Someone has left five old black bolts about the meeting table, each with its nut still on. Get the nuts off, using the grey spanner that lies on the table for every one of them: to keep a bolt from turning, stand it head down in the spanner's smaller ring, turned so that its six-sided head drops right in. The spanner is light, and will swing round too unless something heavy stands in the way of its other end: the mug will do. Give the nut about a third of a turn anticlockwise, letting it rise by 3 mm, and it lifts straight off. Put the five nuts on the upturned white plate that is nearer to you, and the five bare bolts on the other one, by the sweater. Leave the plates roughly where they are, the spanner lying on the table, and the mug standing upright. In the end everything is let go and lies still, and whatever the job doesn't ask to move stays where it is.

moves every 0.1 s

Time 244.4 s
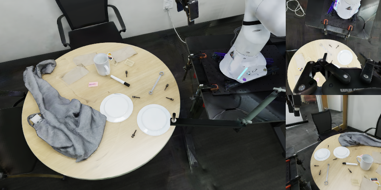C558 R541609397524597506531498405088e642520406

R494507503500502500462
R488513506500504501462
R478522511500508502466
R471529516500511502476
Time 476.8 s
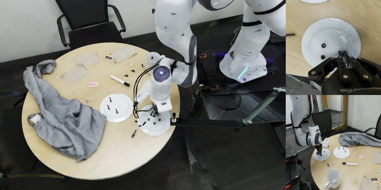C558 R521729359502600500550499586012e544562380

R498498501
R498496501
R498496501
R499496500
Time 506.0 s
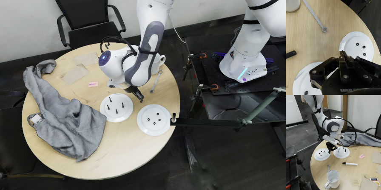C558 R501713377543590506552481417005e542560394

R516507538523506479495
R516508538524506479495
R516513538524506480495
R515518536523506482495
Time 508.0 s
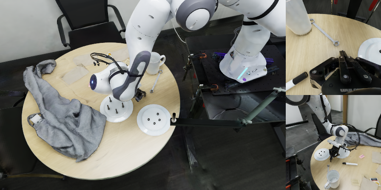C558 R504725390564571530542500409005e535584386

R511502509502501495495
R507502506501501496495
R504501503
hold
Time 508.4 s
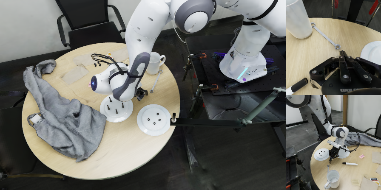C558 R506725392567568531542500409005e535585386

hold
hold
R500500497
R500500497
R500500497
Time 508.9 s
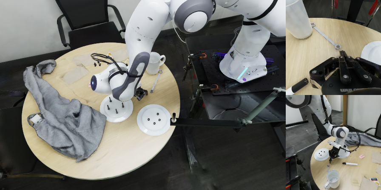C558 R506725392567567530541500409005e535586386

hold
hold
hold
hold
R500500500500500500540
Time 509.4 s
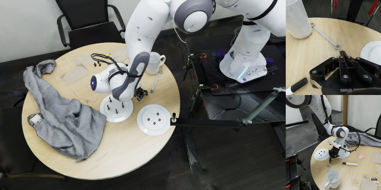C558 R506725392567568530541500409006e535586387

R500500500500500500540
R500500500500500500540
R500500501500500500533
R500500501500500500523
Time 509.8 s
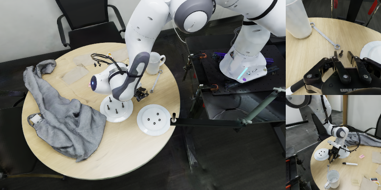C558 R506725392567568530541500409041e535586387

R500500501500500500514
hold
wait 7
R500495500500501503500
R500491500500502506500
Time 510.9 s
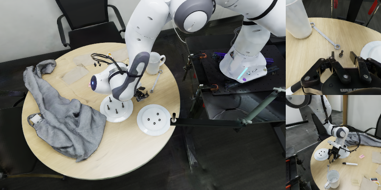C558 R506725392567568530541500409050e535585387

R501491500500505513500
R503490501500508518500
R507489502500510521500
R511487503499511522500
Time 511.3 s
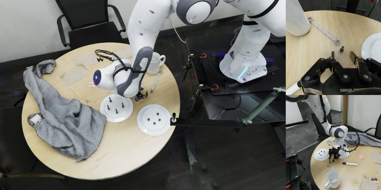C558 R503727392557578526535505407050e536578388

R513487503499512523500
R515486503498513523500
R516486502497514522500
R516486502496515522500
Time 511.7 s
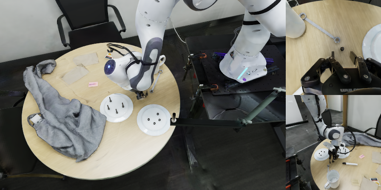C558 R503727392540590519524510403050e539568390

R515486502496516522500
R515486502495516521500
R514486502494516521500
R513486502494516521500
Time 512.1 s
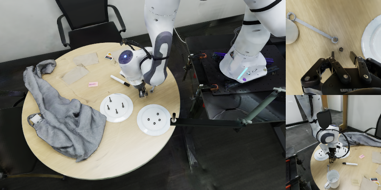C558 R504727392521597510509508401050e541562392

R513487503493517521500
R512489504493517520500
R512493504495513514500
R511496503496509509500
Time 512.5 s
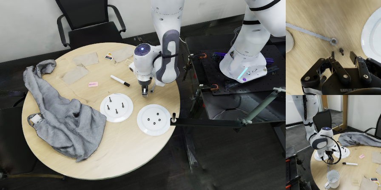C558 R506727392505600502496502400050e542560395

R507499501498506505500
R505502499498505503500
R504505499499504503500
R504507500499504503500
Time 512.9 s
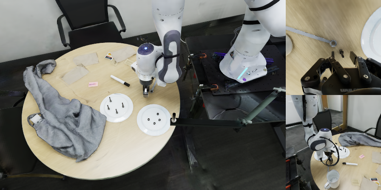C558 R506728392502600501494501400050e541561396

R503506501499504503500
R503504501499504502500
R501501501499504502500
R500499501499503502500
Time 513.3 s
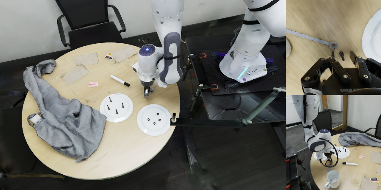C558 R507730392502600500493500400050e541563396

R499498501500503502500
R499498501500503502500
hold
R502499500
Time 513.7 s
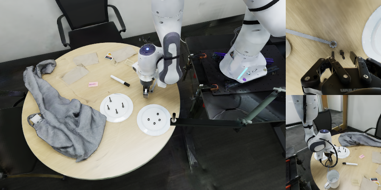C558 R506730392500600500490500400050e541563396

R503499500
R504499500
R503499500
R502499500
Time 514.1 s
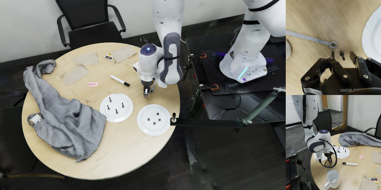C558 R507730392500600500490500401050e541563396

hold
hold
hold
R500498501
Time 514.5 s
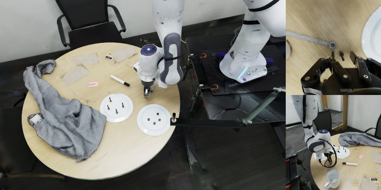C558 R507730392500600500490500401050e541563395

R500498502
R500498502
R500498502
R500498502
R500498502
R500498501
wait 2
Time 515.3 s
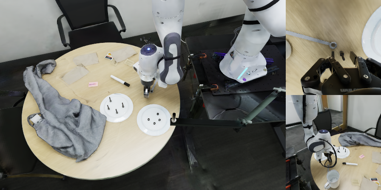C558 R507730392500600500490500401050e541563395

hold
hold
hold
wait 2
R500501500500500500460
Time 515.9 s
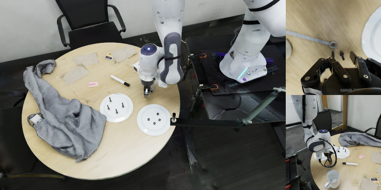C558 R507729392500600500490500400049e541562395

R500501500500500499460
R500501500500500500460
R500501500500500500464
R500501500500500500474
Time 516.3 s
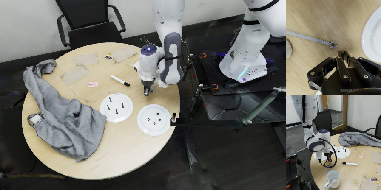C558 R507729392500600500490500400014e541562395

R500501500500500500484
R500501500500500500489
R500501500500500500489
R500501500500500499489
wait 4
R500492500
R500482501
R506473506500507500490
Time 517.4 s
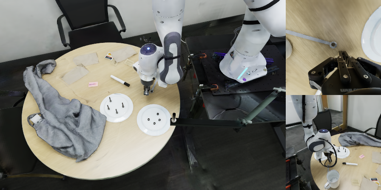C558 R507728393500600500490500401011e541561395

R513466511500514500490
R521472516499520499490
R525480516499522499490
R523488514499520499490
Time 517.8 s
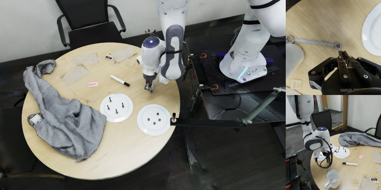C558 R511722397501600501474501403011e544555397

R516498507499515500490
R508503501499509501490
R502506497499506502490
R499509496499505503490
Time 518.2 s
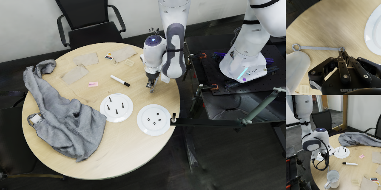C558 R515723399503600501467502406011e545555398

R499511496499504503490
R498513496499504503490
R497514496498503503490
R495512496498503503490
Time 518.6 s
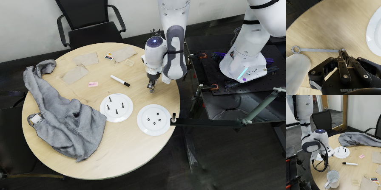C558 R516725400503600501466502406011e544556398

R494509496498503503490
R492507496499503503490
R492506496499503503490
R492505495499503503490
